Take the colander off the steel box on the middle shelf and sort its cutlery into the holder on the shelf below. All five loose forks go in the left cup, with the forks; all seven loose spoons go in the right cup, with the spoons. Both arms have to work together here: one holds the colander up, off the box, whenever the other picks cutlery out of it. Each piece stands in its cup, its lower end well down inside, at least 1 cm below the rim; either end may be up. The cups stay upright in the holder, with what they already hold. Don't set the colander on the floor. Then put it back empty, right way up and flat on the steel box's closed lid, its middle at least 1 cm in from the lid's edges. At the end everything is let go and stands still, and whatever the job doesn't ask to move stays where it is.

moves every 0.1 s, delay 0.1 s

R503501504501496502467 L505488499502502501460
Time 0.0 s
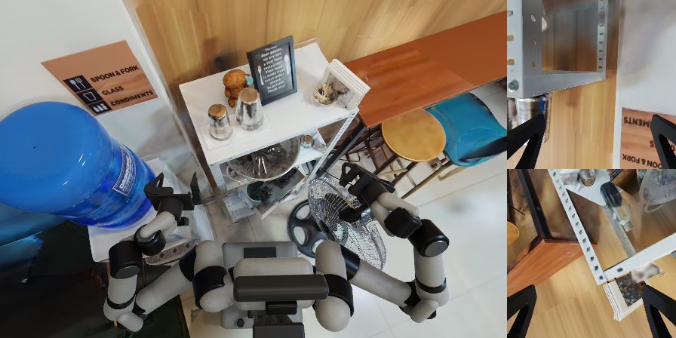C569 R571666315495562578412460527089e613697230 L446664312499536593400502498089e412703223

R505502507503493505467 L510475498505506502460
R510502511504490508481 L516460497508509504469
R512503512504488509500 L519452496510510505490
R515505515505486510500e500512506 L524444495512512506500e488469533
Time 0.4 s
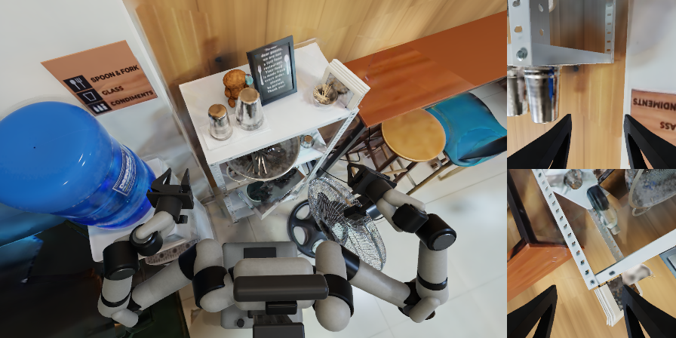C569 R572667320478558578413452511055e613699230 L451651311506527596400498506044e409696229

R515505516506484511500e501511510 L525440495513513507500e489464534
R516500517508483512500 L526434492514513508500
R516498517509483512500 L526433491514513508500
R515502516507485510500 L524442494512512507500
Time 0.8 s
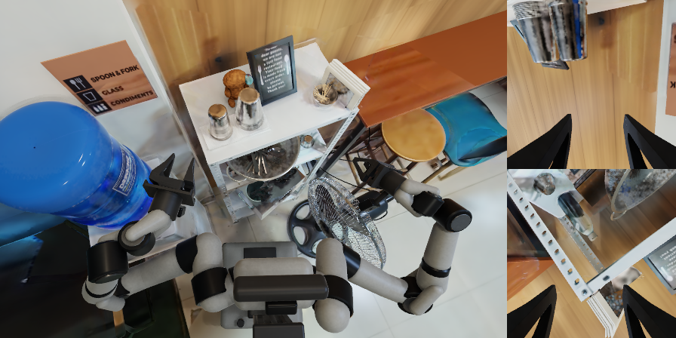C569 R577672326453549574421440490055e614702233 L459629311519513597403489521044e405684239

R513498513506486509500 L523447493511511507500
R510496510506488507500 L519455493509509505500
R509496509505491506500 L516462494508508504500
R505494504504495504500 L510479496505505502500
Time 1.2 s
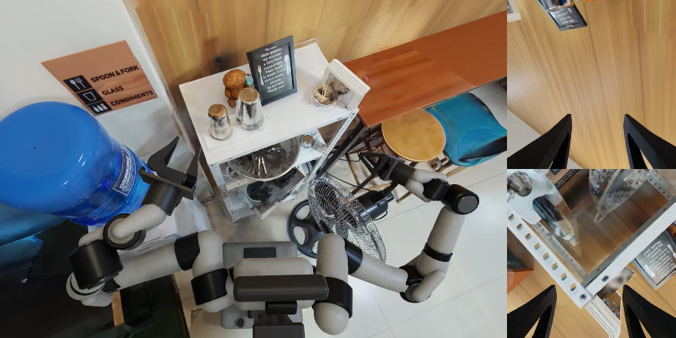C569 R581674332435539565432432472055e615702240 L466610309532503595408478532044e405670243

R503494501503499502500 L504492497
R501496499 L502498498
R501497499 L502498498
R501497499 L502498498
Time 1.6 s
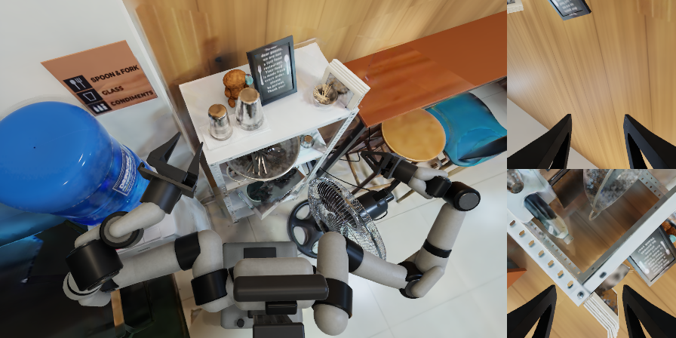C569 R582673333432535564435431469055e615703243 L467607309534501594409476533044e405667243

R501497499 L501498498
R501498500 L501499498
R500499500
hold
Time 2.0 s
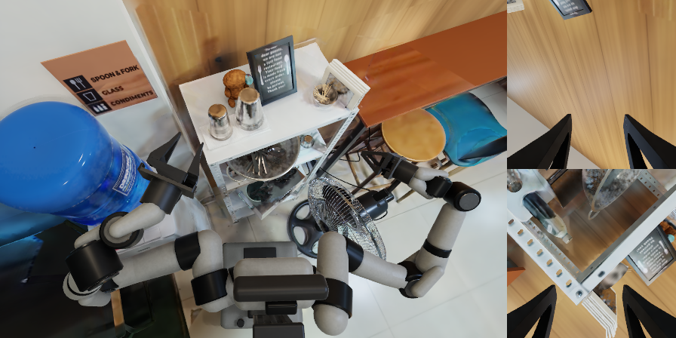C569 R582673333432535564435431468055e615703243 L468606309534501594409475533044e405667243

hold
hold
R499500500e501498500
R497499502499499500500e501497502
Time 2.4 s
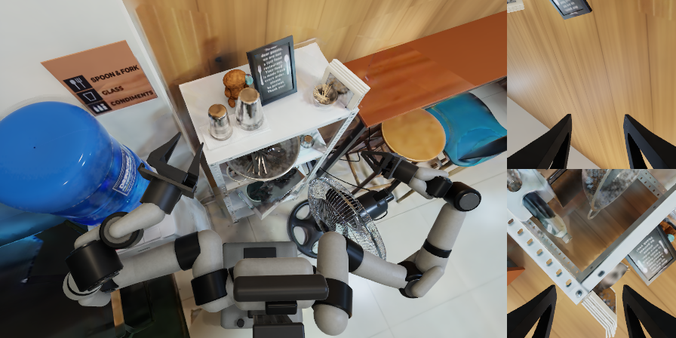C569 R582673333432534564435431468055e615703243 L468606309534500594409475533044e405667243

R494500505498498500500e502495506
R489498507498497500500e503494509
R485495508498496499500e503491511
R481494509497495499500e504488513
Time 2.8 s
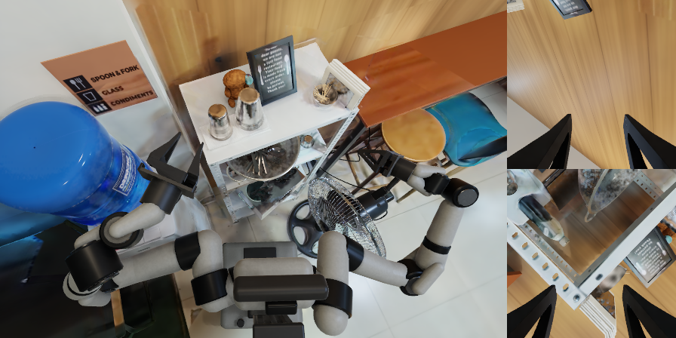C569 R580673334429535562437430468055e615702245 L468606309534500594409475533044e405667243

R477494510496494499500e504486515
R475493510496494499500e504484516
R473492509496494498500e504482517
R471492508495493497500e504479518
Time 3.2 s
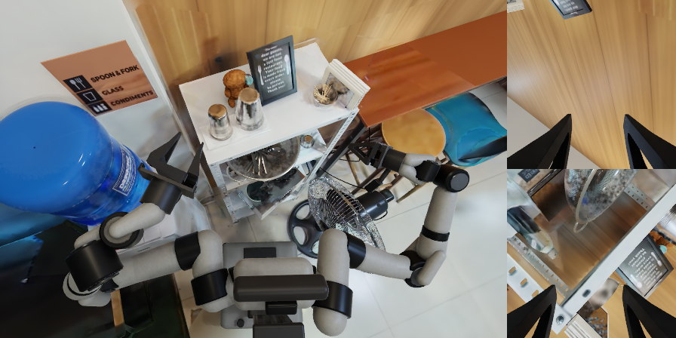C569 R571671338425538554439428467055e616697251 L468606309534500594409475533044e405667243

R469492507494493497500e504476518
R467491504493493496500e503474517
R466493501493493495500e502472516
R468494499492493494500e501470514
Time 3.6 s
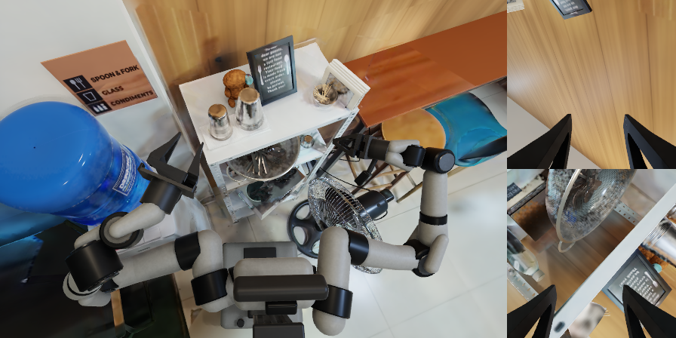C569 R559670340421546541440426468055e617688258 L468606309534500594409475533044e405667243

R468495496491493494500e500467512
R469496493491494493500e500466509
R472497489491495492500e499465506
R475499487490496491500e498464503
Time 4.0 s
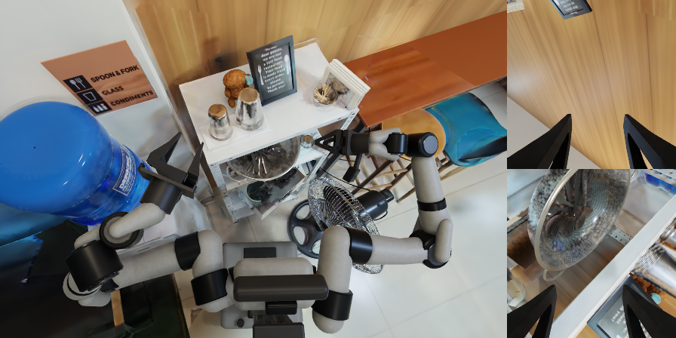C569 R546669338422557526438427472055e617676263 L468606309534500594409475533044e405667243

R477501484490496491500e496464501
R480502481490497490500e496464497
R483502478490499490500e495465493
R487503476489500490500e494466490
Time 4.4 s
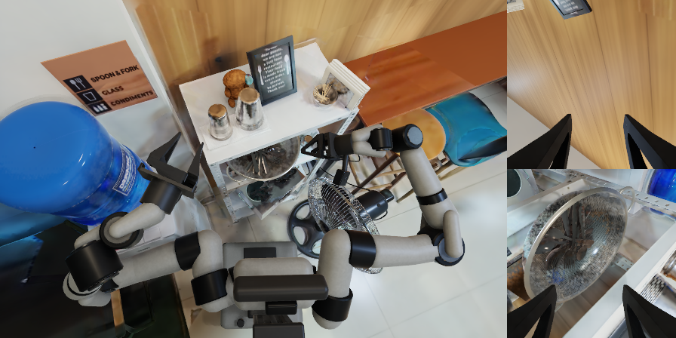C569 R537672331428569512430431480055e616663264 L468606309534500594409475533044e405667243

R491506474488500489500e493467488
R494507473489501489500e493469485
R495503471490501490500e493471481
R498505470489502491500e492474479
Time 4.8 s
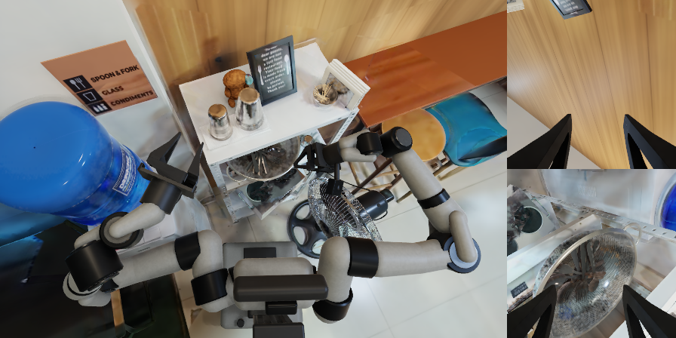C569 R533675320439579498421439491055e613651259 L468606309534500594409475533044e405667243

R500506470490503492500e493477477
R501505468490504492500e493479474
R502506468490504492500e492482474
R503506469490504493500e492485474
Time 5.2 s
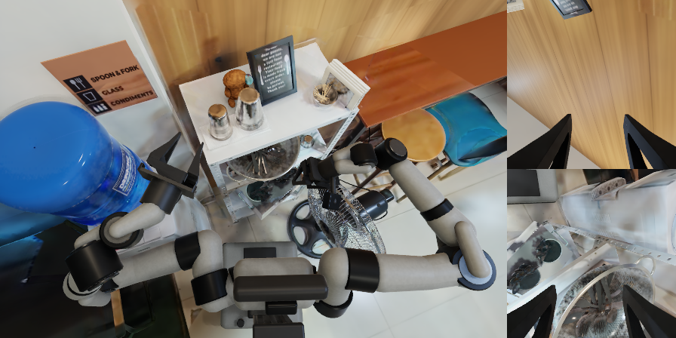C569 R532679307448584486415448503055e611643251 L468606309534500594409476533044e405667243

R502504470491504494500e493488474
R502503470492504495500e494491474
R502504471492504496500e494494475
R502505473492504497500e494496476
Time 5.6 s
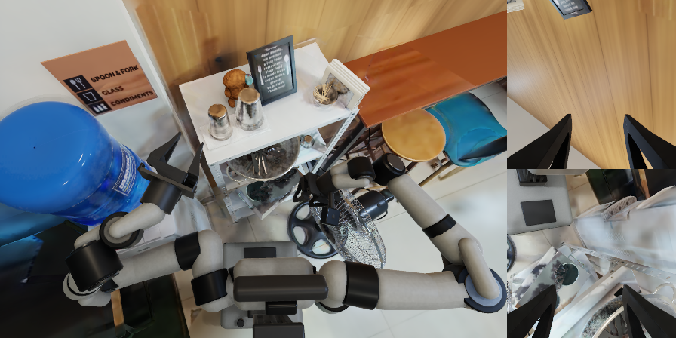C569 R533682294454586477411456513055e608638241 L468606309534500594409475533044e405667243

R502504475492504497500e494497478
R501503477493503497500e495499479
R500502479495502498500e496500482
R500502482495502499500e496501483
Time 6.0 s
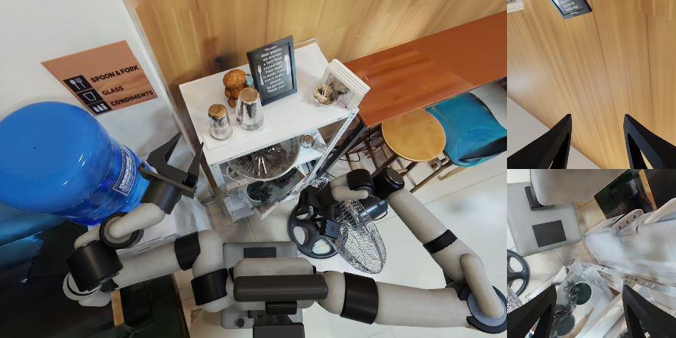C569 R534684284456584469410461521055e606637233 L468606309534500594409476533044e405667243

R500502484495502499500e497501485
R501501489497502499500e498501488
R500500493e499501491
R500501494498502500500e499501494
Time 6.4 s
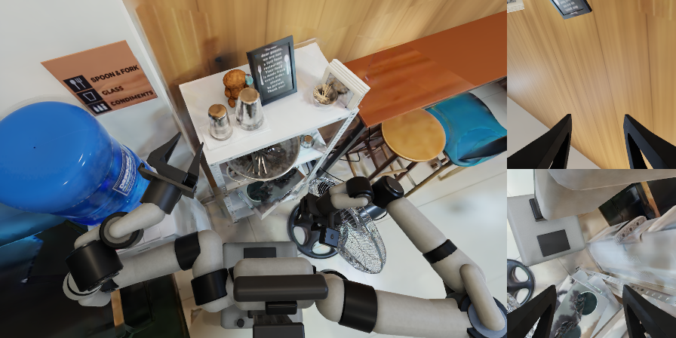C569 R534685279456583466410463524055e605637229 L468606309534500594409476533044e405667243

R501501496e499501497
R502501499
hold
hold
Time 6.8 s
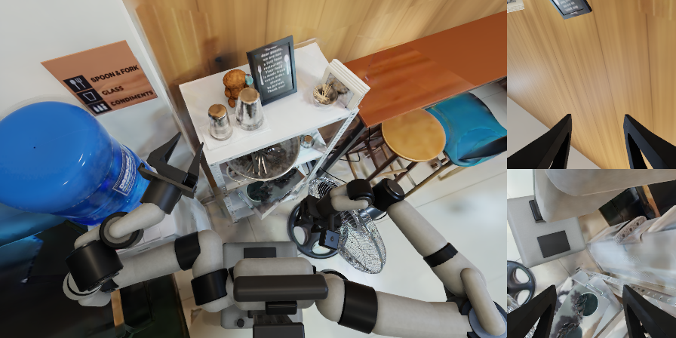C569 R534685278456583466410463525055e605638227 L468606309534500594409476533044e405667243

hold
hold
L500499501e500499500
L502497501500501498500e500498501
L504494502499502496500e500497502
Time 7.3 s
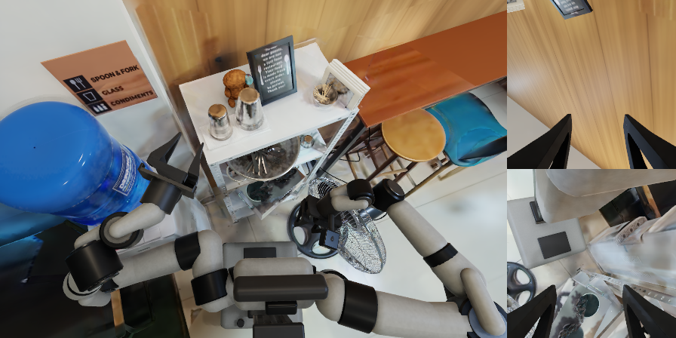C569 R534685278456583465411464526055e605638227 L468606309535500594409476534044e405667243

L507490503499503494500e500494502
L509487502499504492500e500493503
L511485503497504491500e500491503
L512483503497504489500e501489504
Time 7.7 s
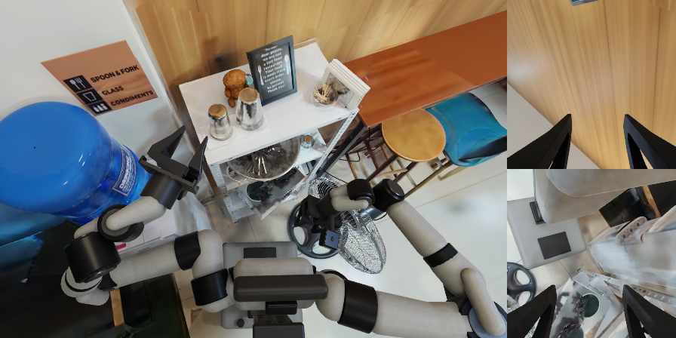C569 R534685278456583465411464526055e605638227 L471602310540498592409486539044e405664244

L512479503497504487500e501489504
L512479504495505486500e501487504
L511477504493505484500e501486504
L512477504492504483500e502485503
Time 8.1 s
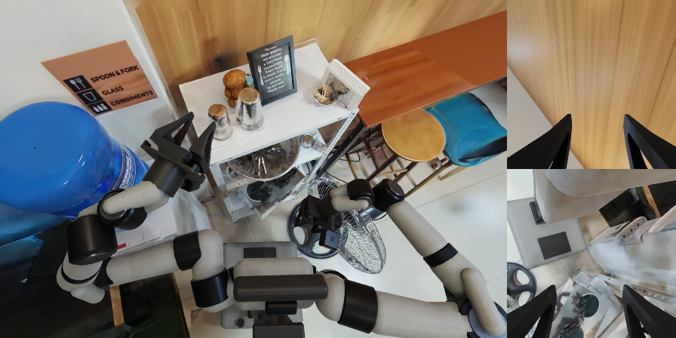C569 R534685278456583465411464526055e605638227 L476594313546496589412508546044e405660246

L512478504491504482500e502485502
L511479506489503481500e503484502
L510482509487502481500e503483501
L511485508485502482500e504482500
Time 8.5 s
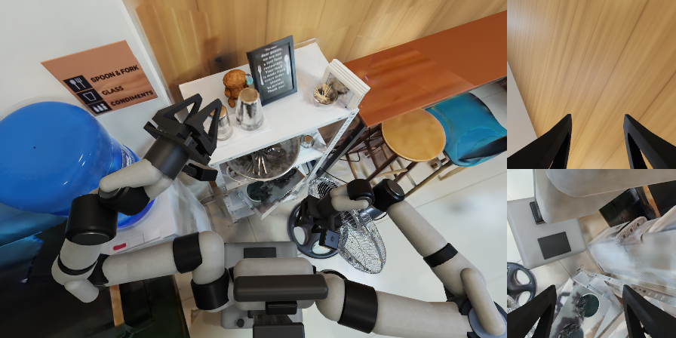C569 R534685278456583465411464526055e605638227 L480585318549495587421540547044e406653247

L510488508483501482500e504482499
L510493509481500482500e505482498
L511498508480500483500e505483496
L511505508478499484500e506483495
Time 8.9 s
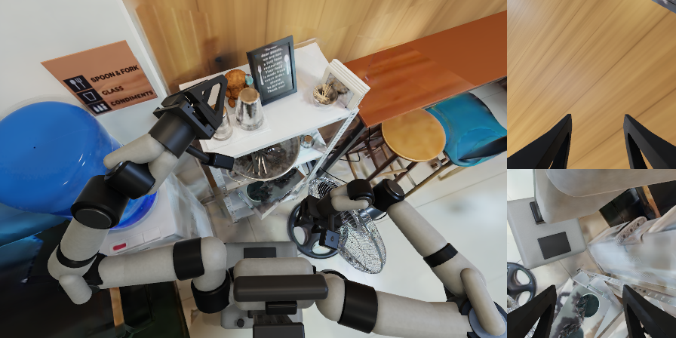C569 R534685278456583465411464526055e605638227 L483582324550504587438571532044e408646247

L511512508476498485500e506484494
L512519506475497487500e506484493
L512525503474496489500e507485492
L513530499473496490500e507486491
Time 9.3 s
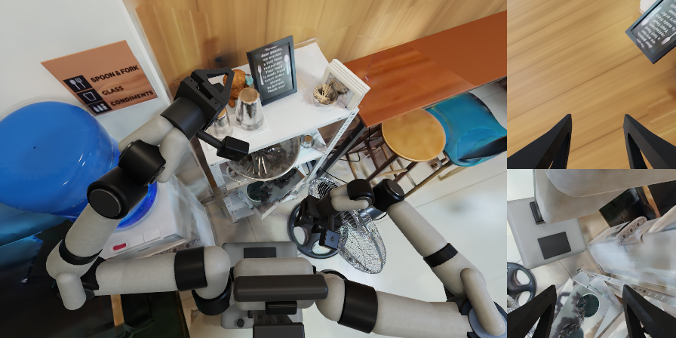C569 R534685278456583465411464526055e605638227 L486589329549523584457590500044e410640245

L513535496473496491500e507487490
L512539492473495493500e507488490
L511542489473494495500e507489490
L510542485474495496500e507490490
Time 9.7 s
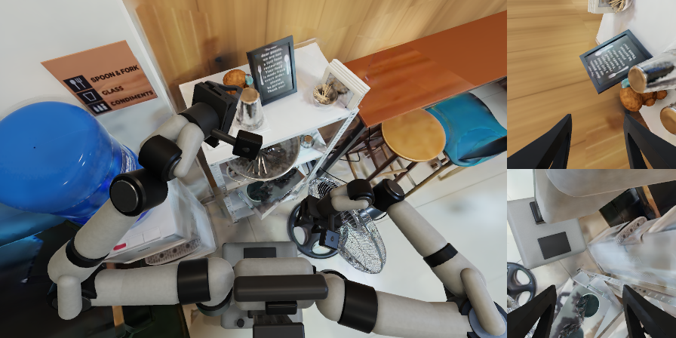C569 R534685278456583465411464526055e605638227 L489605329548548574473588461044e413635241

L510542480475495497500e507491489
L508541479475495498500e507492489
L507540477476495498500e506493490
L506534476479495499500e505495491
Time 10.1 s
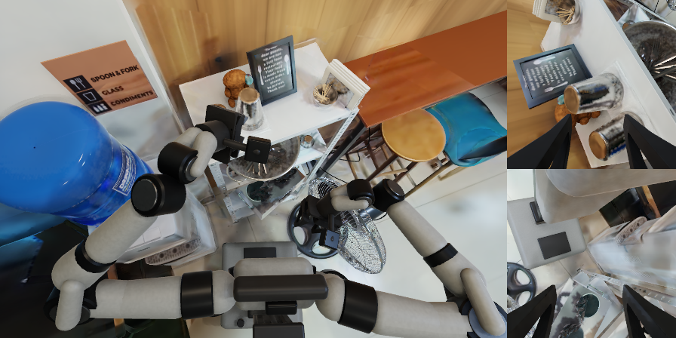C569 R534685278456583465411464526055e605638227 L492624323546569555483568429044e416631237

L504531476482496500500e505496491
L504529477483497500500e504497492
L503525480485497500500e503497493
L502518483489497500500e503498494
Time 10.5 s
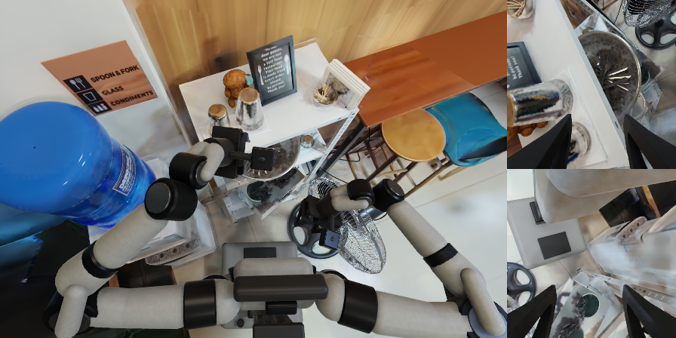C569 R534685278456583465411464526055e605638227 L494637315544581539490548413044e417630234

L502513486492498500500e502499496
L501509491495500501500e501499497
L501505495497500501500e501500499
L501501497
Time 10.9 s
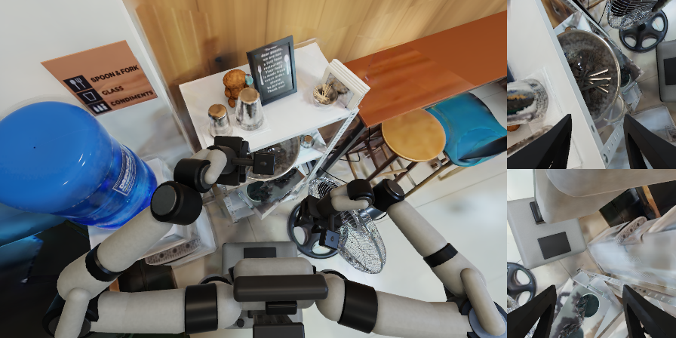C569 R534685278456583465411464526055e605638227 L494641311544584533493539408044e418629233

L501500498
hold
hold
hold
L508509502498498502500
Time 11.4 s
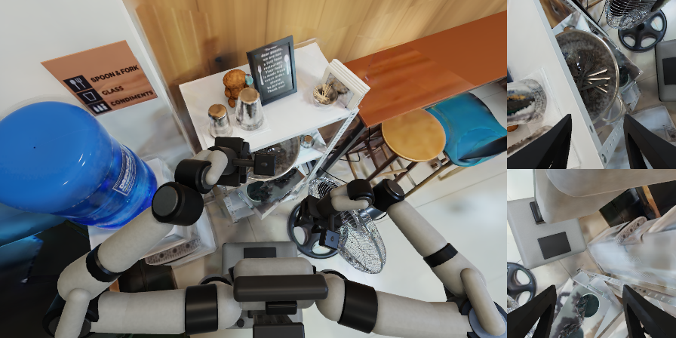C569 R534685278456583465411464526055e605638227 L494641311543584532493539408044e419629234

L516517506497496503500
L524529510497495507500
L526536511497494509500
L526547510498495512500e523492542
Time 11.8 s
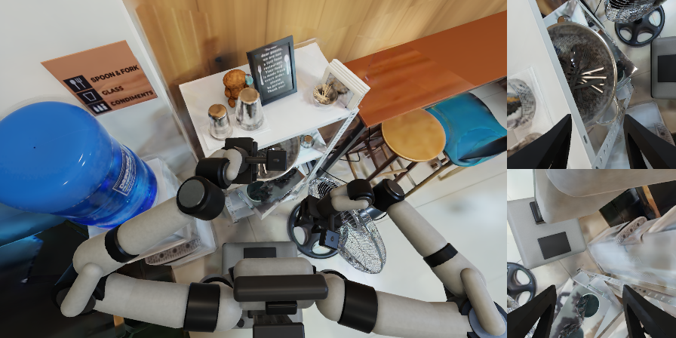C569 R534685278456583465411464526055e605638227 L500650314535588531499533406044e421628245

L522554511499496515500e529491538
L513553508501497516500
L506551508503498515500
L499547505503500514500
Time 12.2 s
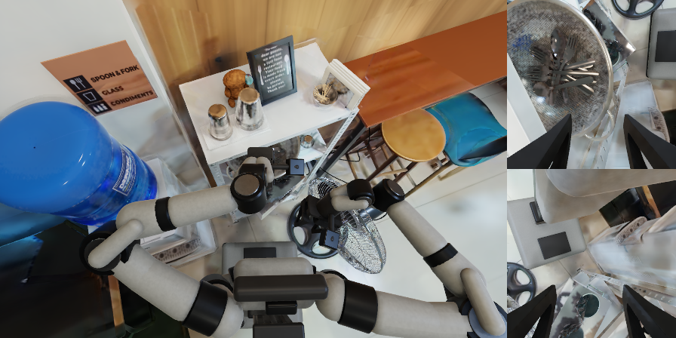C569 R534685278456583465411464526055e605638227 L506673317514594530499530405044e430626260

L496543502502501512500e517496508
L495531502503501509500e514492499
L497520501503502506500
L501506502502502502500
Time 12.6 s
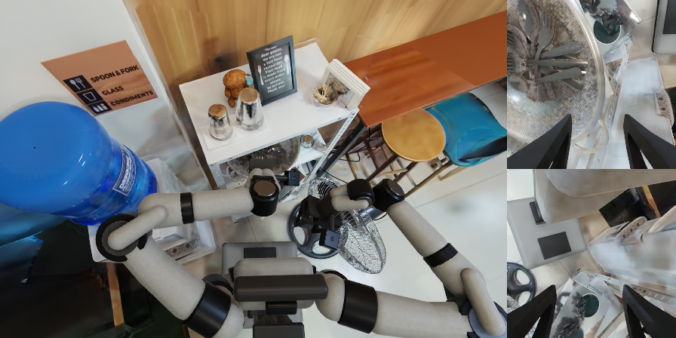C569 R534685278456583465411464526055e605638227 L503689318498595531495531405044e436625265

L500504501
L502500502
L502500501
L502500501
hold
L502500501
hold
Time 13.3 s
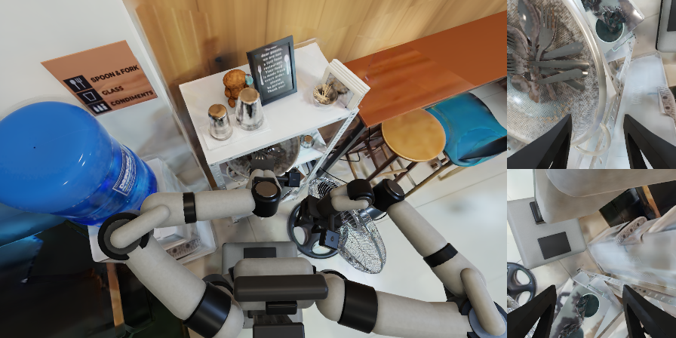C569 R534685278456583465411464526055e605638227 L503690318497595532493532405044e436625266

hold
L499504505501501501500
L498509510501501502500
L495516509501500504500
L495520507502500504500e511495500
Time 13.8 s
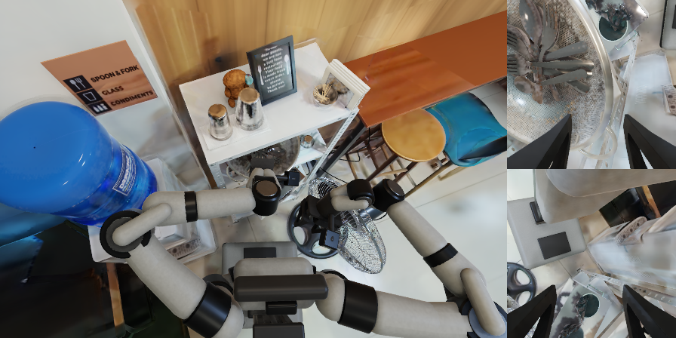C569 R534685278456583465411464526055e605638227 L502693321495594534491533406044e438625267

L493524505503501505500e511495499
L494522504503501505500
L497520505503502503500
L495521505503501502500e506503507
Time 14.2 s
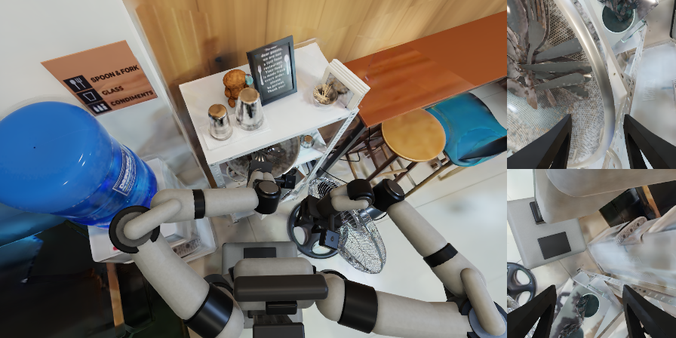C569 R534685278456583465411464526055e605638227 L500702323490592537487536408044e440625269

L494519505e506500503
L499514504501501500500
L500509504
L498510502
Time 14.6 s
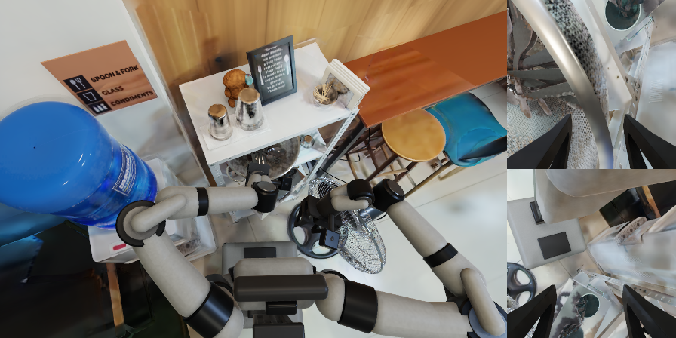C569 R534685278456583465411464526055e605638227 L498709325489591540486538409044e442627271

L498507501
L500503501e505497499
L500501501500500501460e505496498
L499499500500499501460
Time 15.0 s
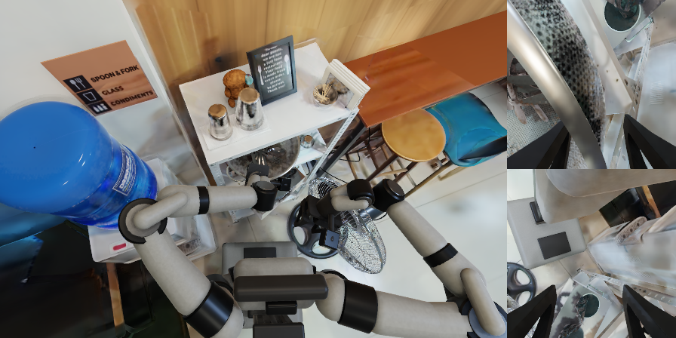C569 R534685278456583465411464526055e605638227 L498711325489591540485538409029e442627272

L499499500500499500471
L499499500500499500488
L500498501500500500489
L500498501500500500489
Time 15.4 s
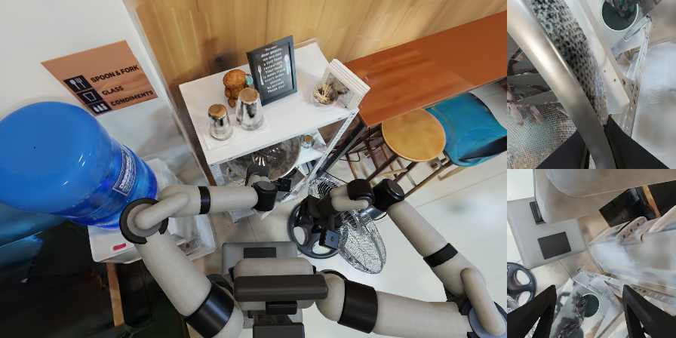C569 R534685278456583465411464526055e605638227 L498712325489592539485537408012e443627272

L500497501
L500495501
L500492502
L500491502
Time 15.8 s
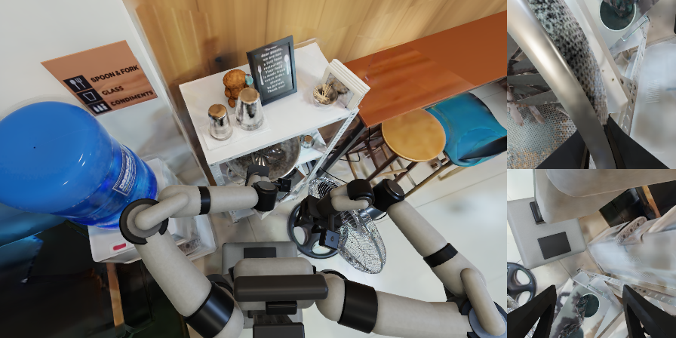C569 R534685278456583465411464526055e605638227 L498711324488592537485535408012e443626271

L500490504
L501490505503500500490e504492491
L502491506504501500490e504493492
L501492507504501500490
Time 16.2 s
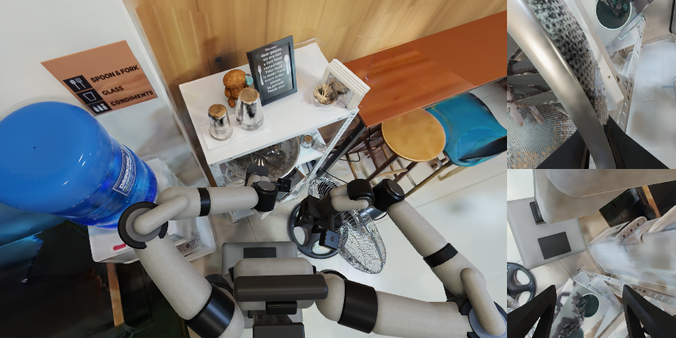C569 R534685278456583465411464526055e605638227 L498710323488593536486534407012e443625270

L502494507503501499490
L501494507503500499490
L500494507503500500490
L500494506503500500490
